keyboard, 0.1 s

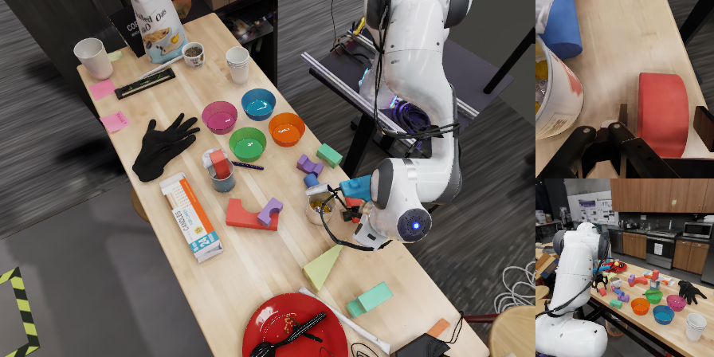R 255 939 389, -9 88 47, 97 -3 22, 62. Camera 962, -1 89 46, 100 1 0

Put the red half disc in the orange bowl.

> x40
